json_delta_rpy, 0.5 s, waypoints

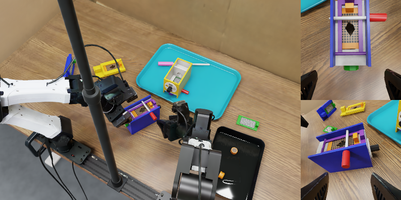R 244 -42 114, 26 86 -44, 84 -43 -34, 51. L 186 104 139, 44 -22 -87, -45 -89 0, 87. Camera -259 -285 1067, 48 29 -83, 51 -86 -1

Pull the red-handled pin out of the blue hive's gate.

{"right": {"position": {"x": -6.5, "y": -0.3, "z": -2.9}, "rotation": {"roll": 0.1, "pitch": 0.6, "yaw": -0.1}}, "left": {"rotation": {"roll": -0.1, "pitch": 0.1, "yaw": -0.1}, "grip": 0.98}}
